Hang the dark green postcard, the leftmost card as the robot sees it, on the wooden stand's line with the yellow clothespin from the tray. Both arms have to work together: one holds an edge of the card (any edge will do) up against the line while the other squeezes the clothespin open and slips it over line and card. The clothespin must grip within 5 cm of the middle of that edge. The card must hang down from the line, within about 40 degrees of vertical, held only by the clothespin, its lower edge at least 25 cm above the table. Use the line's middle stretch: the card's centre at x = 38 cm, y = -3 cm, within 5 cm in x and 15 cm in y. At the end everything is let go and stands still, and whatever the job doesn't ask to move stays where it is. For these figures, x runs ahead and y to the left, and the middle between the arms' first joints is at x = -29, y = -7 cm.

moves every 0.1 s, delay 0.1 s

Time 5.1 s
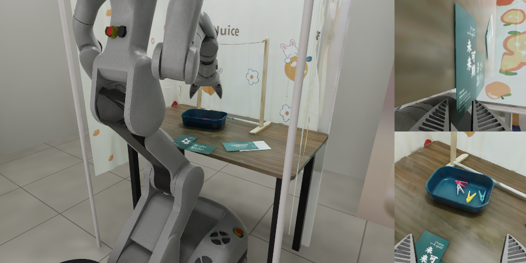C521 R509574548500573568600501499119e477520418 L472630545585533459529406483024e385519558

L499488499499500500488
L497486497499500501490e480488501
L497482498500500501492e477485501
L494480497500501501495
L495475496
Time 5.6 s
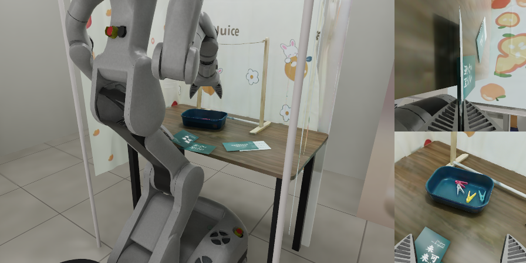C521 R509574548500573568600501499119e477520418 L472621546585533460529406483002e376515557

L496472495
L503482496505499496500
L509493496510497491500
L514497498513496489500
L517495499514496488500
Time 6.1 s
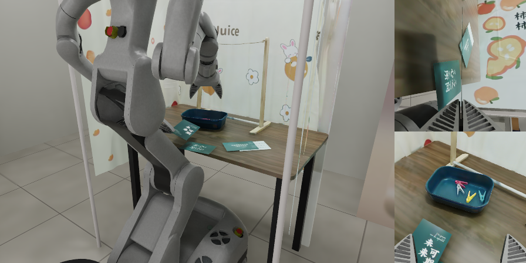C521 R509574548500573568600501499119e477520418 L476613546590529467520406472002e368512552

L517494500514496487500
L517494500513495488500
L517494500513495488500
L517494500513495488500
L519494501514494489500
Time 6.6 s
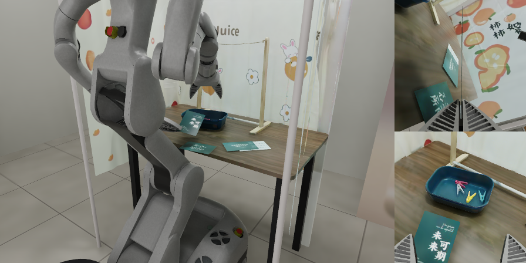C521 R509574548500573568600501499119e477520418 L484610548597516480504413450002e371518543

L521493500515494490500
L521491499515493490500
L521491499514493490500
L513495497508496494500
L514494499507496495500
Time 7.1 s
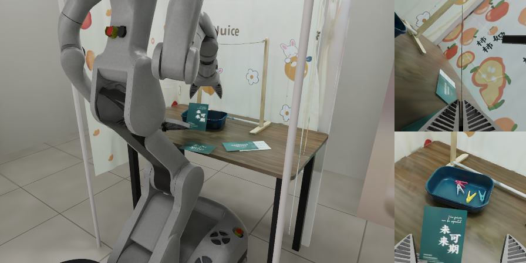C521 R509574548500573568600501499119e477520418 L493607548600505494499427432002e378525534

L514493500509496495500
L515493500509496494500
L509496500506498496500
L509496500505498497500
L508496500505498497500
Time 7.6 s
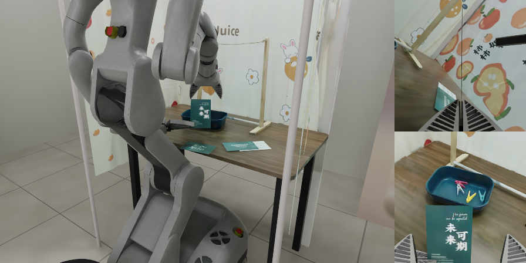C521 R509574548500573568600501499119e477520418 L498605549600499500499436423002e386529532

L508496499505498497500
L508496501504498497500
L508496501504499497500e517504506
L508496501505498497500e519504507
L507496502505498498500
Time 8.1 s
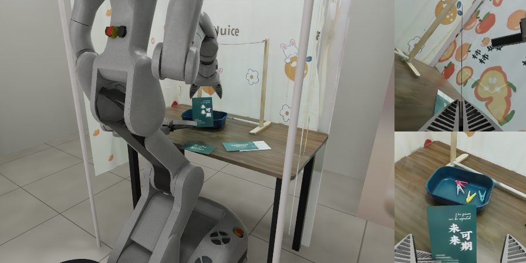C521 R509574548500573568600501499119e477520418 L501604549600494503499442419002e392531532

L505497501
L502498500
L501499499
L501498499
L501498499
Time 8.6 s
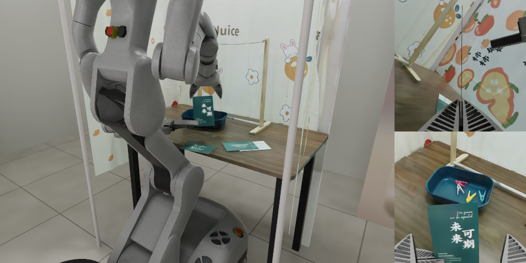C521 R509574548500573568600501499119e477520418 L502603549600493504500444417002e395532532

L501500499e504500503
Le504500503
L499500505
L500500503
hold
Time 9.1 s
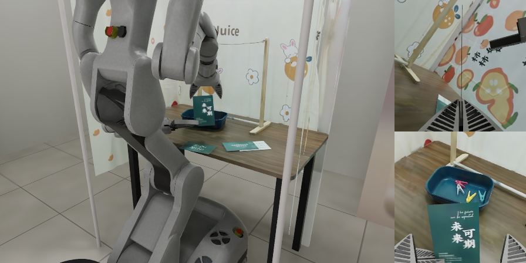C521 R509574548500573568600501499119e477520418 L502603549600493504500444417002e396532533

hold
hold
hold
hold
R497511510500498498500
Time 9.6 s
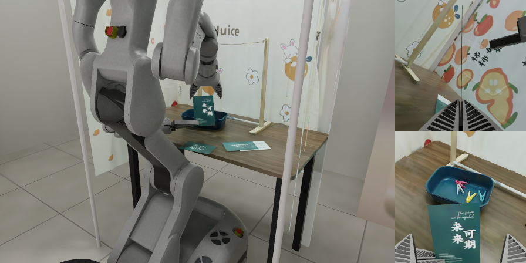C521 R509574548500573568600501499119e477520419 L502603549600493504499444417002e396532533

R494520518500497497500
R496519520501497496500
R499511514501498497500
R500509511
R501509512e491502513
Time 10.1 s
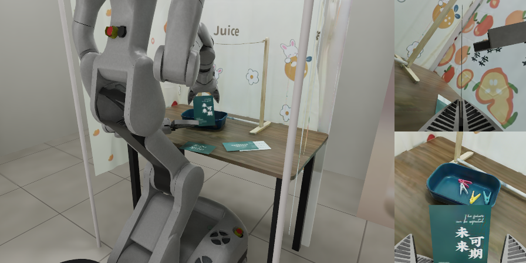C521 R507582555501573568600496503119e477522422 L502603549600493504499444417002e396532533

R500509512e490502513
R500507510
R502505508
R503503506
R503502505
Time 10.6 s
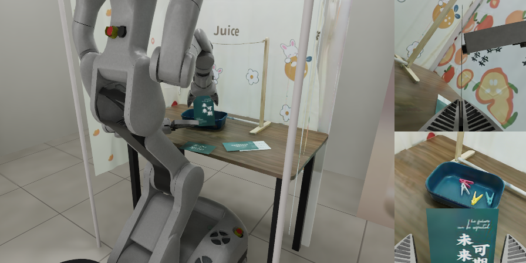C521 R506586559500573568600497503119e474523426 L502603549600493504499444417002e396532533

R502503505
R502503506
R502503506e494500507
R502503505e494500507
R502501503500500500495
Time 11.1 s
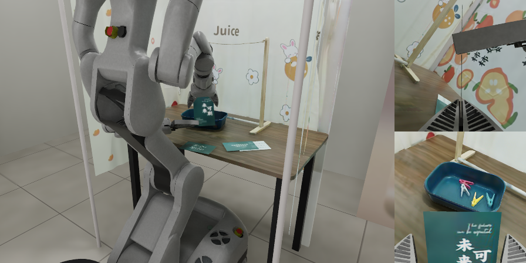C521 R506588561500573569600497503119e474523428 L502603549600493504499444417002e396532533

R502501500500500500495
R503500500500501500495
R503500499500501500495
R503501499500500500495
R503501499500500499495
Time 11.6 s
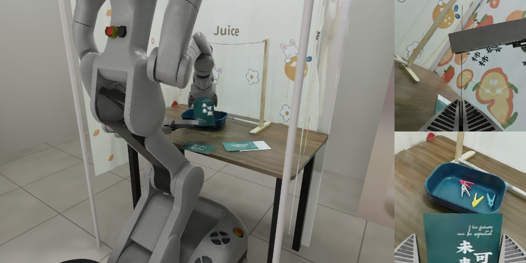C521 R507588561500573569600497503109e473523429 L502603549600493504499444417002e396532533

R500500500500500500495
R499500500500500500495
R499500500500500500495
R499500500500500500495
R500500500500500500495
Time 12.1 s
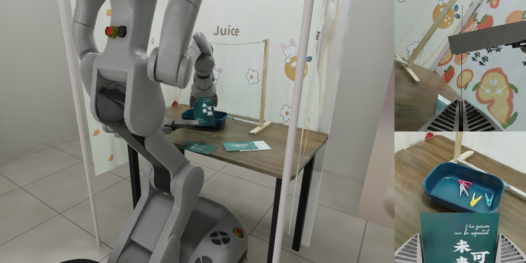C521 R507588561501573569600496503100e473523429 L502603549600493504499444417002e396532533

R500500500500500500495
R500500500500500500495
R500500500500500500495
R500500500500500500495
R500500500500500500508
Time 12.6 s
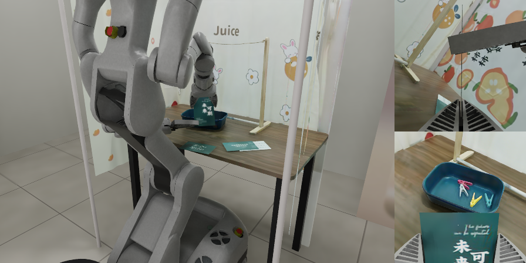C521 R507588561501573569600496503098e473523429 L502603549600493504499444417002e396532533

hold
hold
hold
L500500500500500500523
L500500500500500500523
L500500500500500500513
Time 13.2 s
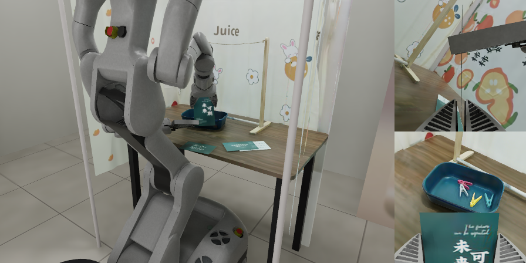C521 R507588561501573569600496503098e473523429 L502603549600493504499444417021e396532533

hold
hold
hold
hold
L492500499500500500519
L485500499500500500519
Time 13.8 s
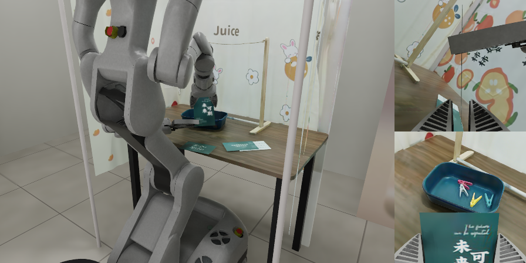C521 R507588561501573569600496503098e473523429 L501603549600493504500444417031e395532534

L478501498500500500510
L475501498
R516492502504504500500 L489504501504510504500
R532484504509508499500 L504505506509520508500e483486539
R540480505511509498500 L510504514512523510500
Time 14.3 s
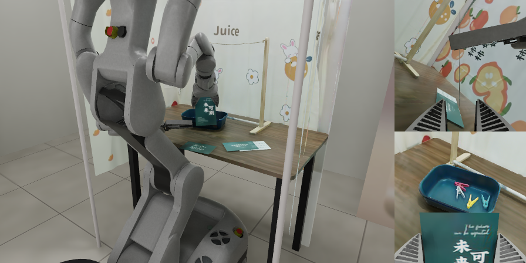C521 R513585562505568573600496497098e471522428 L496604548600498490491448415040e391529540

R538480505511509499500 L510503517513523510500
R539479505511509499500 L511503516512523510500
R538480504511509499500 L512503517512523510500
R539481504511509498500 L511503518512523510500
R539481504511509498500 L511501518512523510500
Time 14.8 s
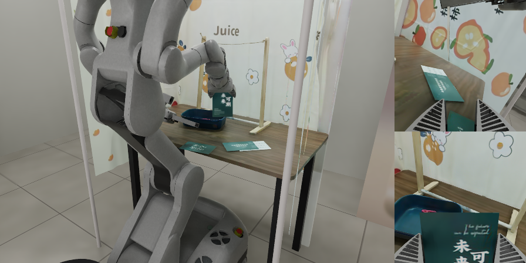C521 R533575565519552583598496481098e466519429 L501608553585522453463462415040e392519562

R539480505511509498500 L510499519513523509500
R540480505511509499500 L510499520513523509500
R541480505511509499500 L508499521514519511500e524471537
R542478505511509498500 L509497522517515512500e511468533
R536481505510508498500e509507506 L504497528521510513500
